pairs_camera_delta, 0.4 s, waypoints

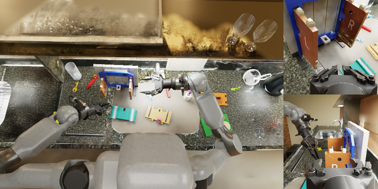R -2 -48 1078, -97 6 24, 3 -95 33, 76. L -193 61 1147, 57 -18 80, 73 57 -38, 14. Camera 1217, 1 -33 -94

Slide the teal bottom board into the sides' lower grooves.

R: position x=+0 y=+0 z=+0 rotation rx=-0.1 ry=+0.0 rz=+0.0 grip=-1 | L: position x=+89 y=+47 z=+8 rotation rx=-8.0 ry=-19.2 rz=-17.7 grip=-1
